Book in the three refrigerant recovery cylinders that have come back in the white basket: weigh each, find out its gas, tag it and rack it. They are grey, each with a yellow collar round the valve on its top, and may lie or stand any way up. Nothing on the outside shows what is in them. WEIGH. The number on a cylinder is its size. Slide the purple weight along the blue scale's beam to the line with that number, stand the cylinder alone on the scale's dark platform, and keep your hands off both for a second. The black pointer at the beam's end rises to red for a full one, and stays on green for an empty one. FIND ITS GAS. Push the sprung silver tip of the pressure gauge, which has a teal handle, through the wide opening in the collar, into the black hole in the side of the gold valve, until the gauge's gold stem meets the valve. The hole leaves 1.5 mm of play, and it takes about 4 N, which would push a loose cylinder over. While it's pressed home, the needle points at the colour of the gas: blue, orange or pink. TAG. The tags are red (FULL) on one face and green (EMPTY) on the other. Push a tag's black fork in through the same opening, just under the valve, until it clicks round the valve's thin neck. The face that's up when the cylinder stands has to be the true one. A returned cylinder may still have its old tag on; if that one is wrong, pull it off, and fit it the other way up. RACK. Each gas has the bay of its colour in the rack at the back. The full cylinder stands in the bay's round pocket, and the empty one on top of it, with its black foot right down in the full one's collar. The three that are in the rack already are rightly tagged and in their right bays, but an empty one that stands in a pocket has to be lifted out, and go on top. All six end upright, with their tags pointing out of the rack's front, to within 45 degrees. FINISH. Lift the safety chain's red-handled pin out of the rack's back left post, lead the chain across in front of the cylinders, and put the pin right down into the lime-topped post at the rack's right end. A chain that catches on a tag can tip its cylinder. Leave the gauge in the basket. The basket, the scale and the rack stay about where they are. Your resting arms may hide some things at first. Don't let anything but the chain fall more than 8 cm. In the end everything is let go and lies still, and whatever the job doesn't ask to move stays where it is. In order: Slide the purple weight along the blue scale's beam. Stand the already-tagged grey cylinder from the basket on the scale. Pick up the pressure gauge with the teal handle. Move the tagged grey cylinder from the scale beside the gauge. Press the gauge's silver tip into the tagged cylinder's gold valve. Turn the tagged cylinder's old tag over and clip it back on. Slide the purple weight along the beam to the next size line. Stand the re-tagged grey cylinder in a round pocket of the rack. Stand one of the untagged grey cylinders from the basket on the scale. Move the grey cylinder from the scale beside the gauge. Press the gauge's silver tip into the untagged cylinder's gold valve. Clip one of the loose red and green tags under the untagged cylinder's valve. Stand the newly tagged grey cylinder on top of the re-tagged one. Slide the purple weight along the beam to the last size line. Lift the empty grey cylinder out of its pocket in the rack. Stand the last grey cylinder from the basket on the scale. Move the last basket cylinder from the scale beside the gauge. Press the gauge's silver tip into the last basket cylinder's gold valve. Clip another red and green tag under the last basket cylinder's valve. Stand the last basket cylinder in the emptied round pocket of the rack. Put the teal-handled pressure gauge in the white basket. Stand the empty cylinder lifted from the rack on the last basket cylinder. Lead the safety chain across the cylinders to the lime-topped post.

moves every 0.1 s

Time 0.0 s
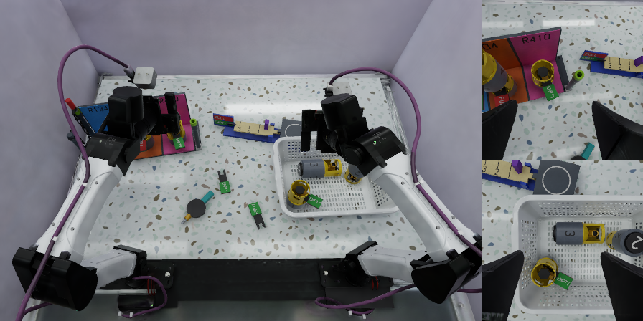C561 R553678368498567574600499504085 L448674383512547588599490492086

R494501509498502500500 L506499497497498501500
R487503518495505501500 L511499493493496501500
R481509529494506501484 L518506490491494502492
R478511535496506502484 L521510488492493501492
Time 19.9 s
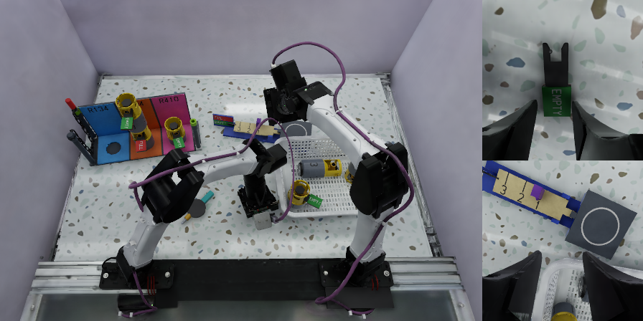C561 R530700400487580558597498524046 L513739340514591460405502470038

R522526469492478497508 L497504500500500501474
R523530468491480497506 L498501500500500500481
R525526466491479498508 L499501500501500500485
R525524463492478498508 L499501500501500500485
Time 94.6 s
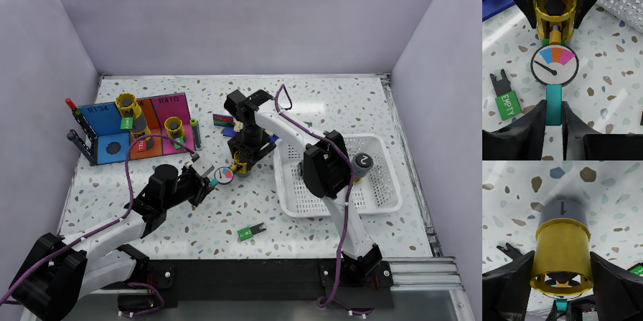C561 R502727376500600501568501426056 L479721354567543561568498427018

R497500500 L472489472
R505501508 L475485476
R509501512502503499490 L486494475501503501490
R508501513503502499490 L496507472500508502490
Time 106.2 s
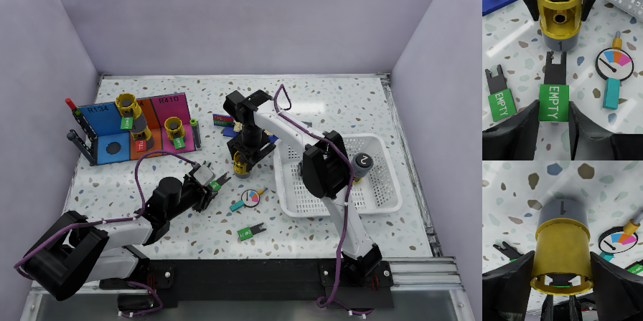C561 R502727375500600500568500427056 L480728354565537567571502430032

R497500498 L501498500
R497500498 L501498501
R497500497 L501498501
R497500497 L501498501
R497500498
R497500498
R497500498
R497500498
R497500498 L501498501
R499493499502500504490
R500487500504500507490
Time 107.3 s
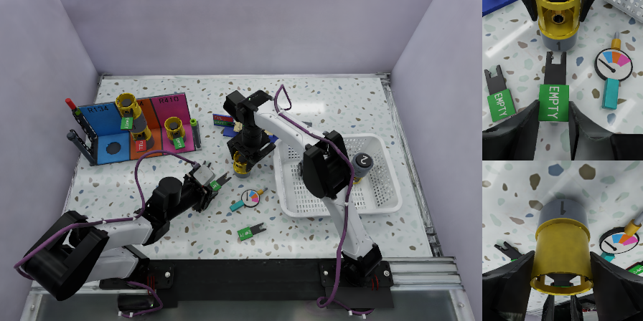C561 R502727375499600501568501427056 L480728354565537566571501430032

R499478501508500511490
R498470502511499514490
R497461503513499518490
R495452504516498521490
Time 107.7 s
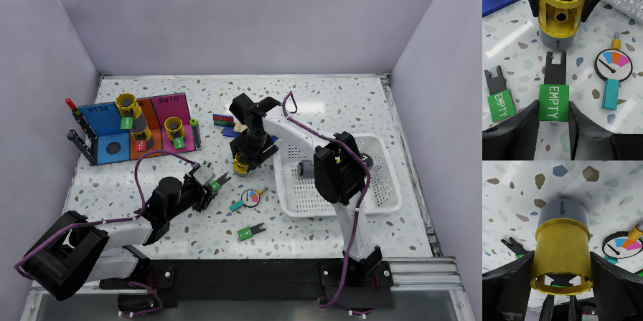C561 R503726376491599511567514427056 L480728354565537567571501430032

R495446502516497522490
R493443501517496523490
R492445500517495523490
R492450500517495522490
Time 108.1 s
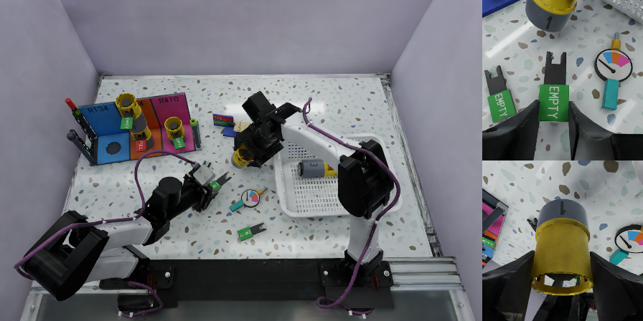C561 R503716376475593526561536430056 L480728354565537567571501430032

R492454500516494521490
R492455501517494521490
R491455502517494521490
R490454502518494521490
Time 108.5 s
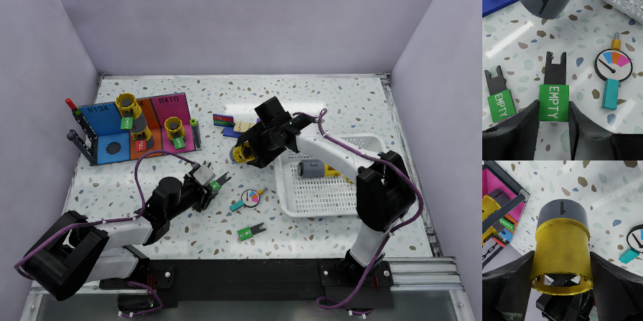C561 R503711376462585537555553435056 L480728354565537567571501430032

R489454502518493521490
R489454503519493521490
R489455503519493521490
R489456503519494521490
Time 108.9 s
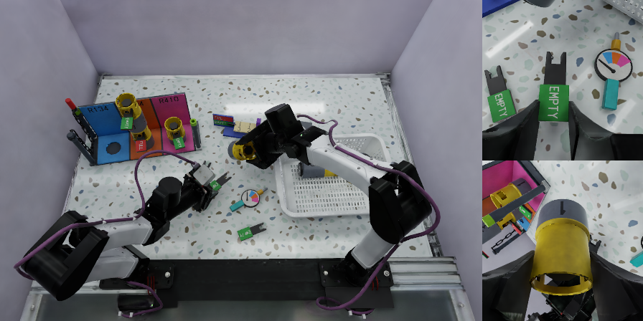C561 R503708376451574546548567443056 L480728354565537567571501430032

R489456504519494521490 L499494500496498494490
R489455504519494521490 L499489500491497487490
R489454504519494520490 L499485498487496481490
R489454504519494520490 L500485495484497478490
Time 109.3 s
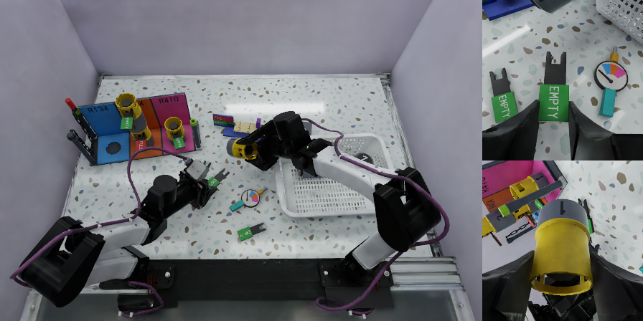C561 R503706376443564552540577450056 L479724356565532569574493433032

R489454503519494520490 L501487490482499478490
R489454503519494520490 L501489488481500477490
R490455503519495519490 L500490486480501477490
R490455503520495519490 L500491484479501477490
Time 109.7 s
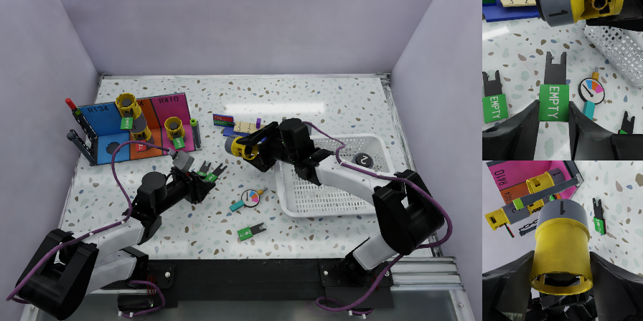C561 R502705376436550558530586459056 L478717356569524568572465440032

R491454503520495519490 L500493481478502477490
R491453503520494519490 L500494480477503477490
R491453503520494518490 L498497479476504478490
R491456503519494517490 L498499478475504478490
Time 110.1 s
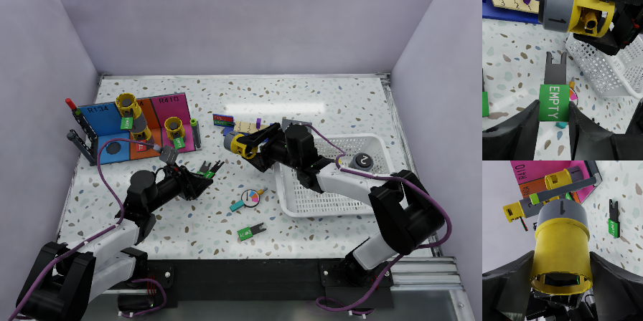C561 R501702377431537562520592468056 L476711355573517567562441448032

R492461502518494515490 L498498477475505478490
R492466501516495514490 L499496477475506478490
R493476501513495511490 L499495479476506478490
R493484501511495508490 L500494481476506478490
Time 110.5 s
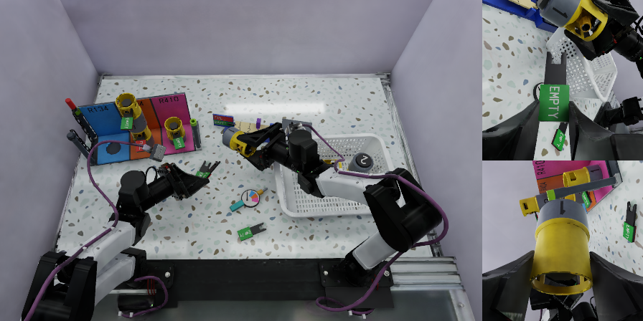C561 R501700377428526564513596475056 L475707352576513563547421460032

R493487500509495506490 L502494482476507478490
R493488500509495505490 L503492484477507478490
R494485500508495505490 L504493488476507478490
R494483500508495505490 L505494490476507478490
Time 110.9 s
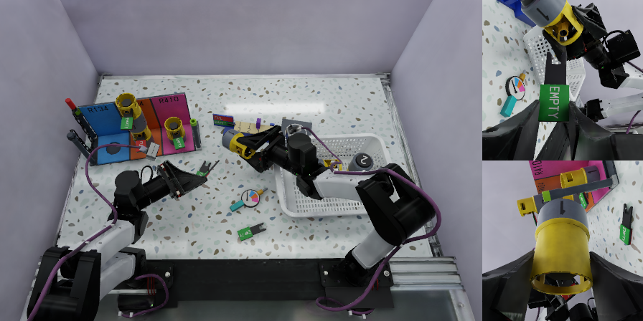C561 R501703377427524564512596476056 L475702350581508559527407475032

R494483500508495505490 L507494495476507479490
R494484500508495504490 L509493499477507479490
R494484499507496504490 L514492504478508480490
R495483499507496504490 L516490507481508482490
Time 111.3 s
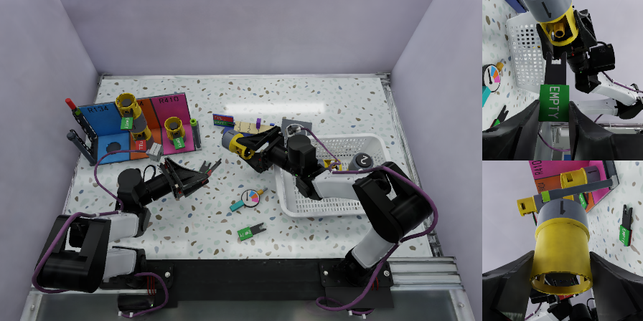C561 R500704377427523564511597477056 L477703352584506554508400499032

R495481499507496504490 L515488508487507485490
R494480500507496504490 L515485508492506488490
R494480500507496503490 L513488507495505491490
R494481500507496503490 L512492506495504493490
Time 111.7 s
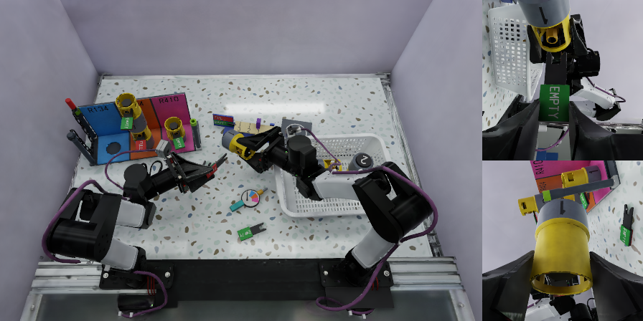C561 R500703377427522564510597478056 L481700355586501550496400509032

R495482500506496503490 L510495506496503495490
R495484500505496503490 L509498506495503496490
R496487501504497502490 L508499508495502496490
R498489503504499501490 L509500509495502496490
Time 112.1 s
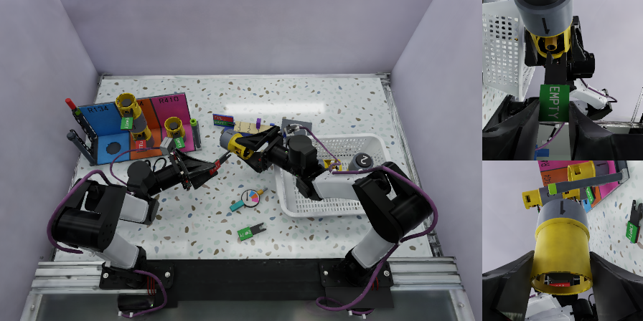C561 R499701376424519562508598480056 L483698356588499548492401513032

R499491504503500500490 L507501506496501498490
R500493504 L505501504497501499490
R501496503 L503501502
L503501502
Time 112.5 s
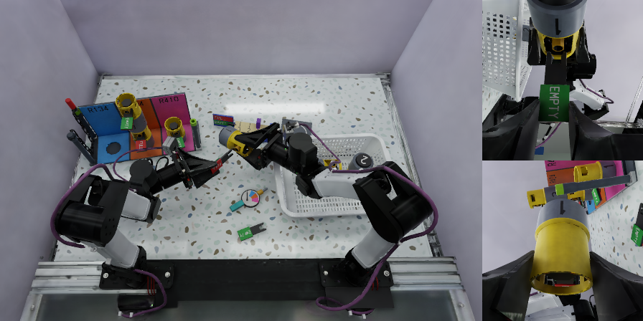C561 R499699377424517562508598483056 L484698357588499547490402515032

L503502502
L503502502
L502502502
L501503501
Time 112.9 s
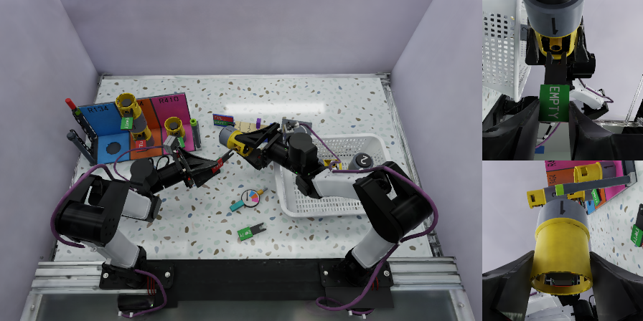C561 R499699377424517563508598483056 L484698357588498547490402514032

L500504501
L500504501
L500504501
L500503500
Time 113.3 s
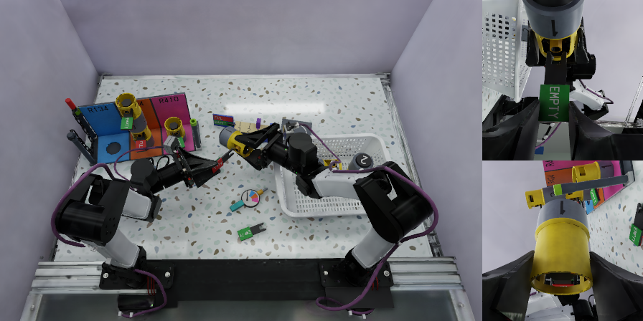C561 R499699377424518562509598483056 L484698358588499547490402515032

L500502500
hold
hold
hold
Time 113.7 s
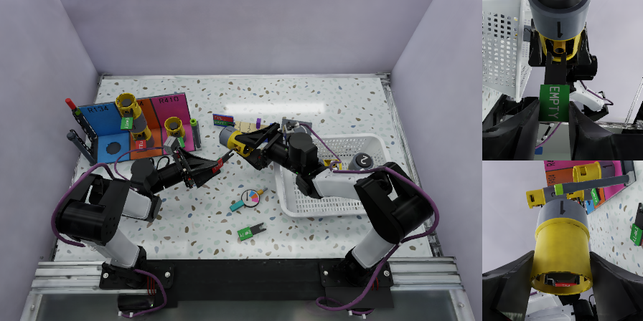C561 R499699377424518562509598483056 L484699358588499547491402516032

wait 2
L501499502
L502499505
L504499508502501500490
L505500509
L506501509
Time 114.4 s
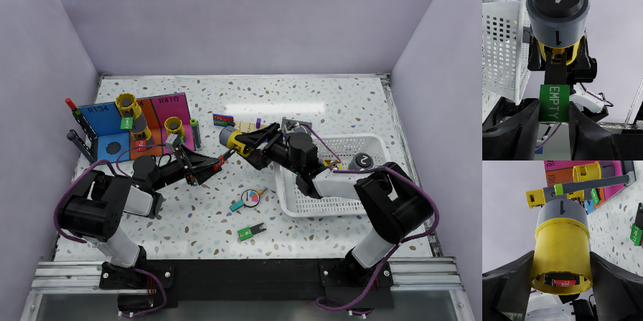C561 R499699377424518562509598483056 L485699360589499546491402516032

L506500508501501500490
L505499507
L504500507502501500490
L503501507
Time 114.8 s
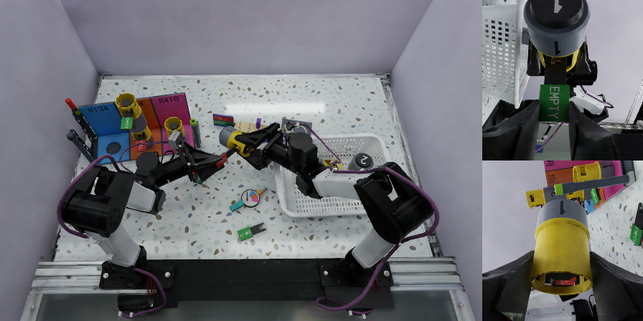C561 R499699377424518562509598483056 L487699362589499546491402516032

L502501509
L503499508
L504499507
L505499505
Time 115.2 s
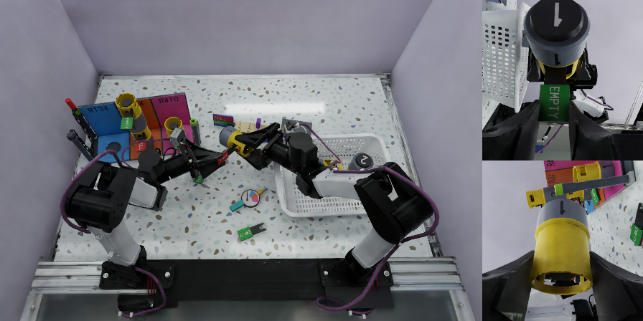C561 R499699377424518562509598483056 L488699365589499545491402516032

L505500506
L505500507
L505499508
L504499507
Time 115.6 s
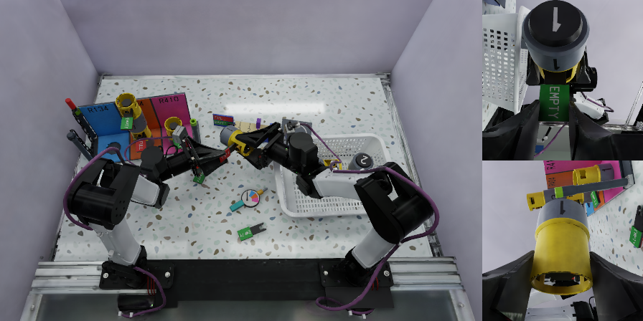C561 R500699378425518564509598483056 L489699367589499545491402516032

R498500498 L505500507
R498500497 L505500507
R497500497 L506500509
R497500497 L506500508
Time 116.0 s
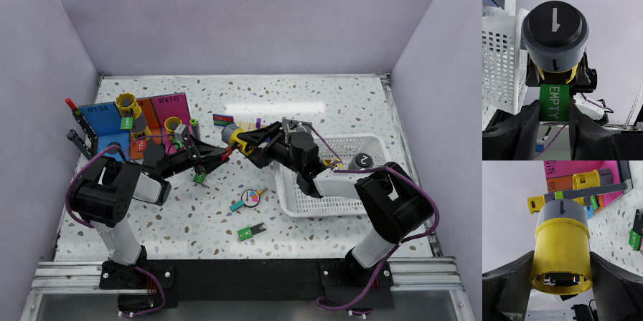C561 R501699379426518565508598483056 L490699368590499544491402516032

R496500495 L504500506
R495500494500497501490 L503500505
R495500494500497501490 L502500504
R495500494500497501490 L502500503
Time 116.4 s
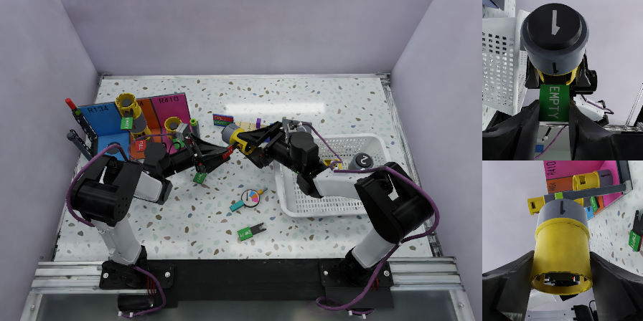C561 R501699379426518565508598483056 L491699369590499544491402516032

R496500495500497501490 L501500503
R498500497 L500500503
R498500497 L500501502
R498500498 L500501502
R498500498 L500500502
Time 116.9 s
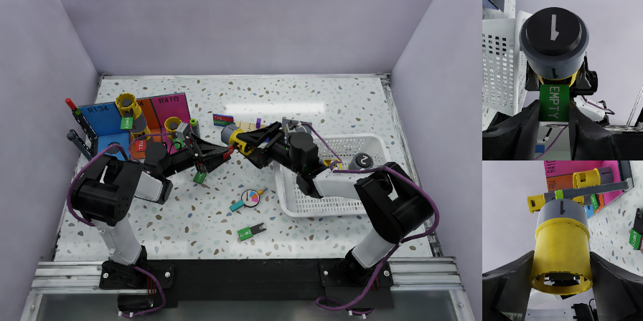C561 R500699378426518565508598483056 L491699369590498545491402515032

R498501498
R498500497
R498500497
R498501497
R498501497
R498501497
R498501497
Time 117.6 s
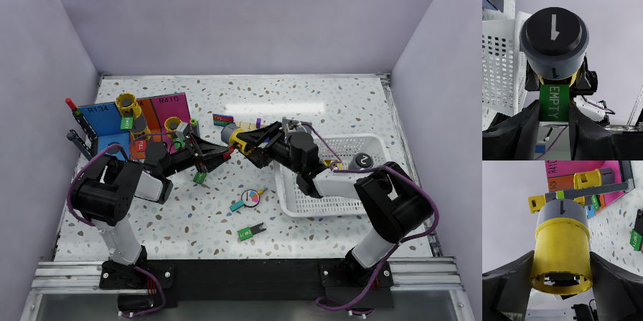C561 R500699378426517565508598483056 L491699369589498545491401514032

R499501497
R499501497
R499501497
R499501497
R499501497
R499501497
R499501497
R499501497
R500500498497499497490
R501498500495499494490
R502496500492499491490
R503494501489499488490
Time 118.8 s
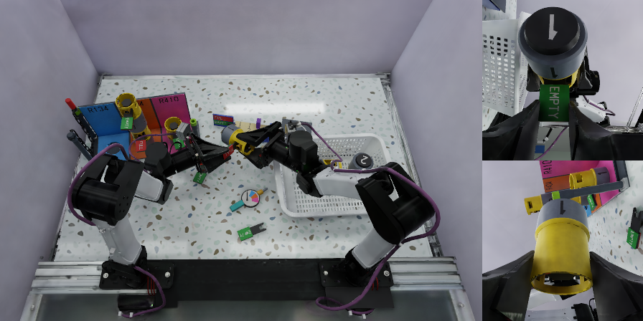C561 R500700379426520564510598480056 L492700369589499545491402515031

R503491501489499487490
R504491500489499485490
R504492498489498484490
R503494495487498482490 L500502497503502502490
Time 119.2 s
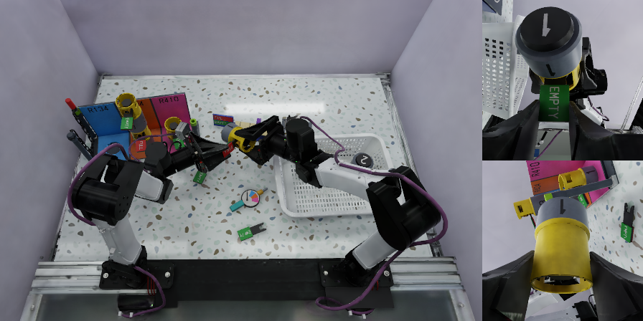C561 R500698380429535560521593470056 L491698371588498547488402517032

R503496492486499481490 L501503496503503502490
R503497490486499481490 L501503494503503502490
R503499487485500480490 L501503494503504502490
R502501485485500478490 L501504493502504502490
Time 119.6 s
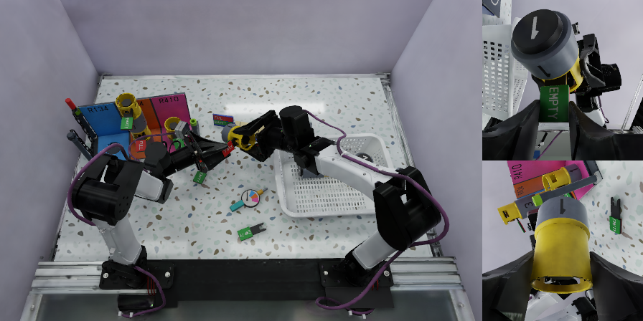C561 R500697380433551555533586460056 L491698371588497548488402516033

R501505483484500477490 L501505494502504502490
R499509480482499476490 L502507494501504503490
R497513477481499475490 L502508494500504503490
R496516473480498474490 L503508493500504503490
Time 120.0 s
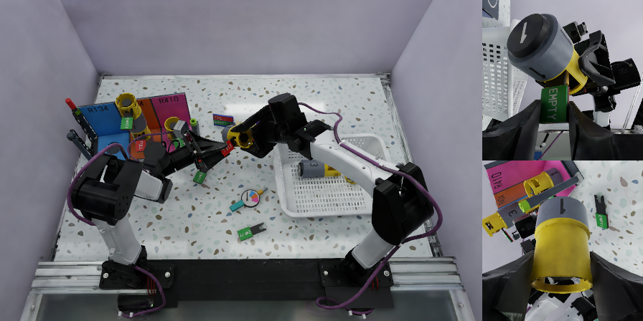C561 R499697380444567549545574449056 L490697371587496548488402514032

R495520468479498473490 L503508492499504503490
R494523463477497473490 L504507492499505502490
R492526457476496472490 L505506491499505501490
R490528452474495472490 L506504490499506501490
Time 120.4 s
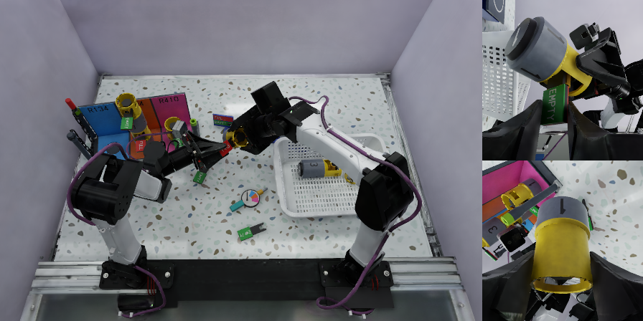C561 R498699381460582541555557439056 L490699372587498549490401514028

R489530446473494473490 L507502489499506500486
R489530441471494473490 L506499489499506499488
R487531436470493474490 L507495489500506498490
R485532432469492474490 L507492489501505497491
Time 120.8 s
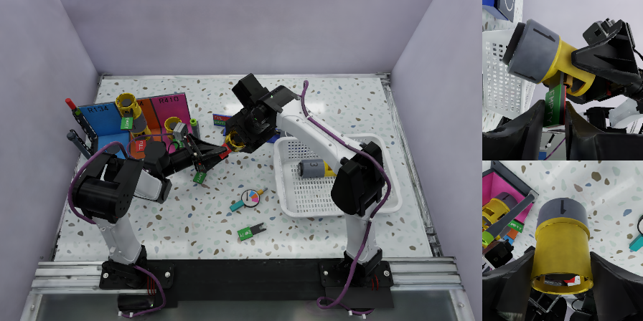C561 R496703380478593530562537431056 L490702371588502548493401516022

R486527434473492480490 L507489491501505497492
R491526433473492480490 L506487493501504496494
R504524439472496478490 L504483497502502495500
R498532435474495480490 L503480499504500494500
